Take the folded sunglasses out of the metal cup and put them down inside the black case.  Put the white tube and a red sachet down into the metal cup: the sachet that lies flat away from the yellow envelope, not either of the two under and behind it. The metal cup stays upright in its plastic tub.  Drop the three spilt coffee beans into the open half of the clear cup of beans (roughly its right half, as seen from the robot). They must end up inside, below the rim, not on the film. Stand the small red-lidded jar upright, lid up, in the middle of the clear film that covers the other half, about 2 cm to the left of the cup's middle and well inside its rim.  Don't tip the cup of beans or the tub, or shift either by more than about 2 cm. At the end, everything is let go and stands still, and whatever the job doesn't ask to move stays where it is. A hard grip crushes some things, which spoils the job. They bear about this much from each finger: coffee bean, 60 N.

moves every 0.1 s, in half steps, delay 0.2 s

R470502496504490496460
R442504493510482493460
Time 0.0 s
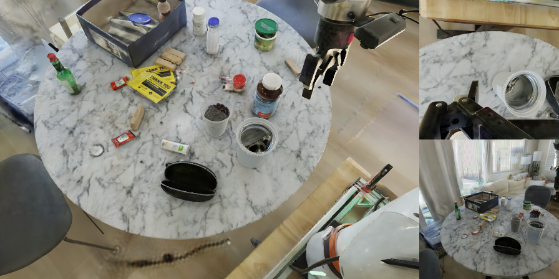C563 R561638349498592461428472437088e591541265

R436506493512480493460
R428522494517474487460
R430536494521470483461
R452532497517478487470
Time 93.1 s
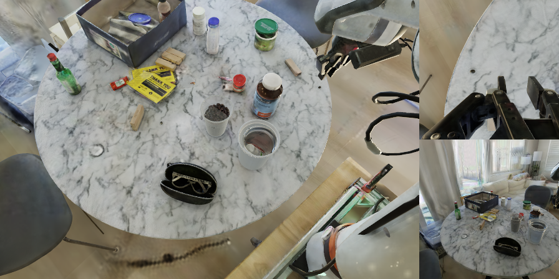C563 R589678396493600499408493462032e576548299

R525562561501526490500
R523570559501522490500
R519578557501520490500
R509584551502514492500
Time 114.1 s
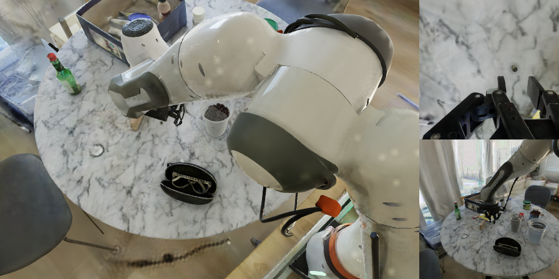C563 R460698372499600499405500532032e527568297

R486538503
R486536503
R486538505
R488536505e485524513
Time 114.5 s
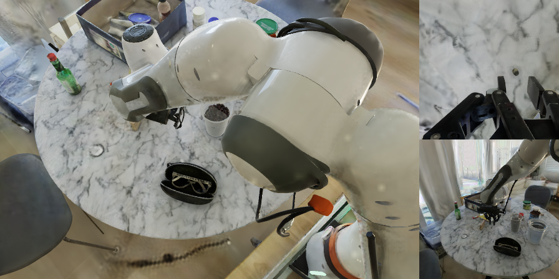C563 R460701372499600499406500533032e526570298

R488530505e487522513
R490524505
R492520508
R492516508
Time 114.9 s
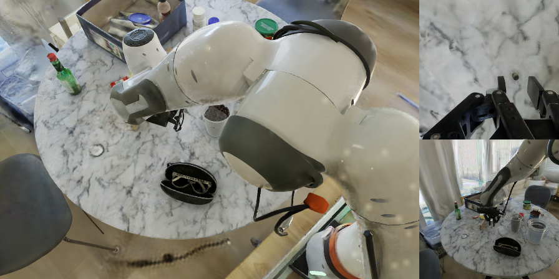C563 R459703371499600499406499533032e525571299

R492518508
R494516506
R498514506
R500508504
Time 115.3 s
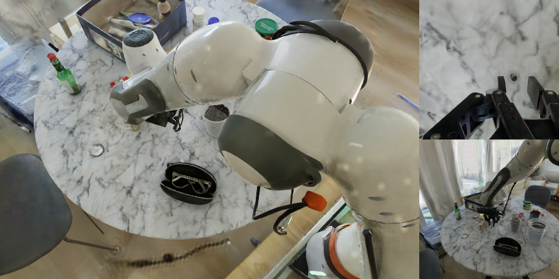C563 R458704372499600499406499533032e525572299

hold
hold
R500494500
R502496498
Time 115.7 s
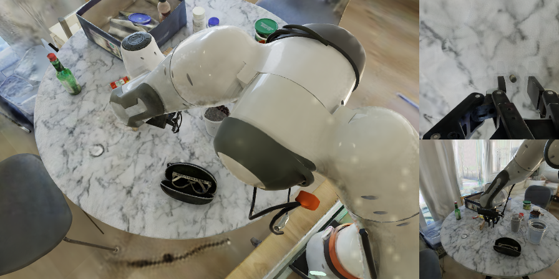C563 R458706372500600500406500533032e524574300

R502496498
R504498496
R502498496
R502498496
R502498496
R502498496
R502498496
R502498496
R502498496
R502498496
R502498496
R502498496
R502498496
R504504496
R504510494
R504510494
R502514498
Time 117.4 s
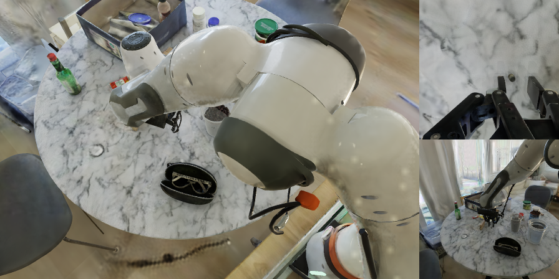C563 R458706372500600500406500533032e524574300

R500516500
R500516502
R498516504
R498516506
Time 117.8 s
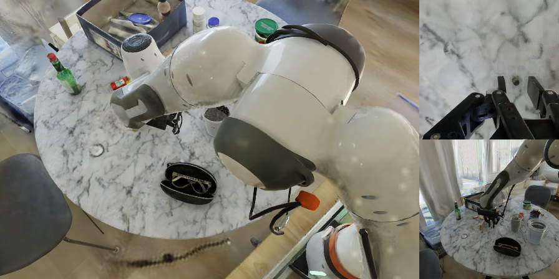C563 R459707371501600499406501533032e524574300

R496516508
R495516510
R495516510
R495518510
R495518510
R493518510
R493518512
R493518512
R493518512
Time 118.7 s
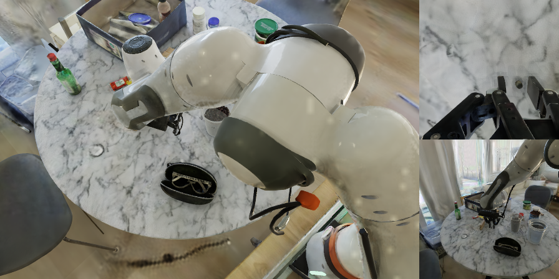C563 R459708371501600499406501533032e524574300

R493518512
R493516510
R494512508
R494504506
R494502504
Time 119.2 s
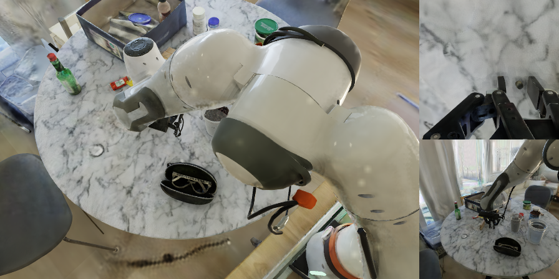C563 R459710371501600500406500533032e523575300

R494502502
R494502502
R496502500
hold
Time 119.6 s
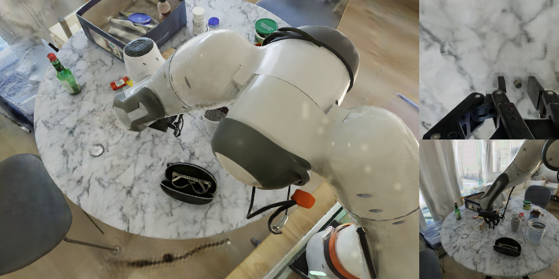C563 R459710372500600500406500534032e523575300

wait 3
R502498498
R504494498
R504494498
R504494498
R504494498
R504494498
R504494498498498498468
R504494498498498498468
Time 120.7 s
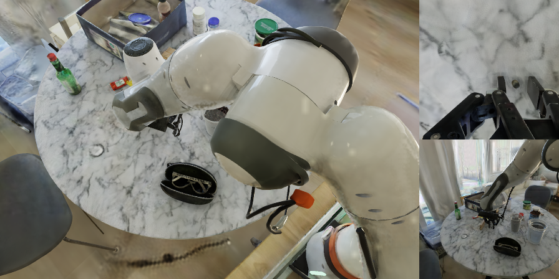C563 R458710372500600500406500534032e523575301

R504494498498500498471
R504496496498500498480
R502496496498500498490
R502496496498500498492
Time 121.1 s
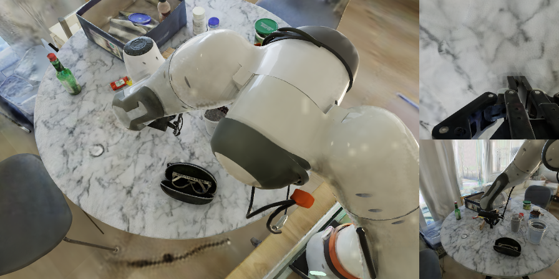C563 R458710372500600500406500533009e523575301

R502496498500500500492
R502496500500500500492
hold
hold
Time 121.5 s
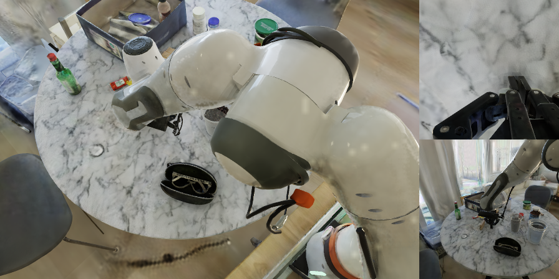C563 R459710372500600499406500533008e523575301

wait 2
R500482500
R500468498
R500452498
R502442496
R505440512
R509444528
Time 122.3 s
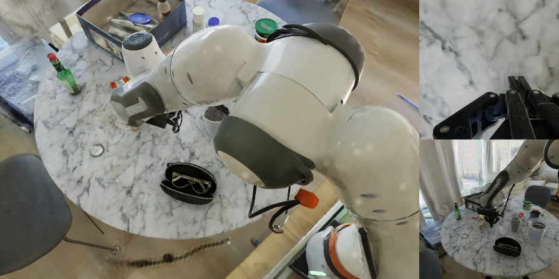C563 R458706373499600499406500534008e524573300

R520446545
R529448558500498498492
R547444565
R561440567498498500492
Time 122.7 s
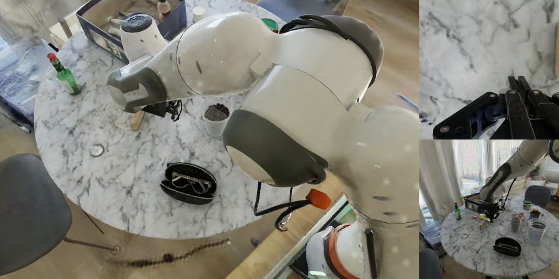C563 R459697376499600498406499534008e527570300

R583434562
R599428553496498502492
R602434535
R601442517496500502492
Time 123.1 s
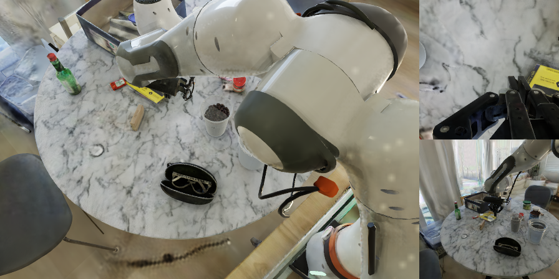C563 R468688387498600497406499534008e532567302

R598450503
R571470492
R571474484498498500492
R577474478
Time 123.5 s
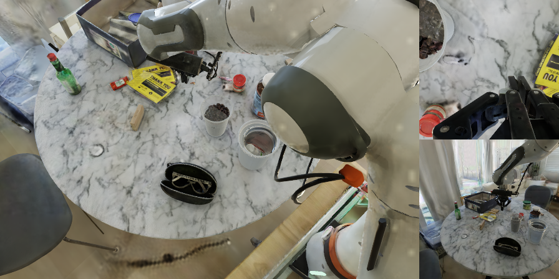C563 R481679393496600495406498534008e540561303

R587474479498498500492
R598470471
R602470463498498502492
R584476462
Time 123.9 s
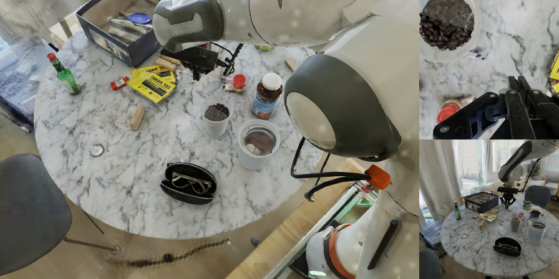C563 R491675392495600493406497534008e545557301

R575482450
R569488440
R551494451
R543500448502498500492
